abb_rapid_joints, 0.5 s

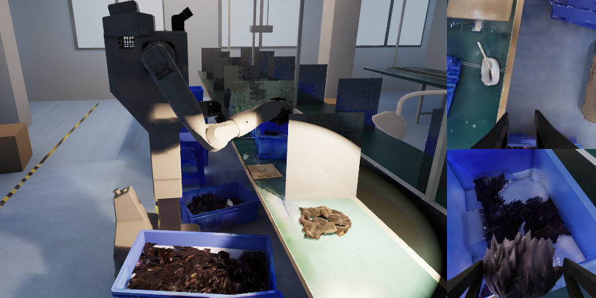R joints -31 -21 35 88 -8 -42 44, 667 37 236, 35 72 -60, 90 -43 1, 74. L joints -18 18 -16 -125 -57 29 72, 369 84 113, 33 -39 -86, -94 -18 -29, 24. Torso joints -204. Base. Camera 82 -1785 751, 13 93 -34, 99 -13 0
T_ROB_R: MoveAbsJ [-30.6,-20.7,35.4,87.7,-7.8,-41.5,43.7], vmax, fine, tool0;
T_ROB_R: g_MoveTo 74.2;
T_ROB_L: MoveAbsJ [-18.5,17.7,-16.0,-125.0,-57.1,28.5,71.7], vmax, fine, tool0;
T_ROB_L: g_MoveTo 23.7;
Set_torso [-203.6];
Set_base [0.0,0.0,0.0];

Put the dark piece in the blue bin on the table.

T_ROB_R: MoveAbsJ [-37.6,-13.4,42.0,79.3,-4.1,-48.6,42.7], vmax, fine, tool0;
T_ROB_R: g_MoveTo 69.5;
T_ROB_L: MoveAbsJ [-18.5,17.6,-16.0,-125.0,-57.1,28.5,71.7], vmax, fine, tool0;
T_ROB_L: g_MoveTo 25.1;
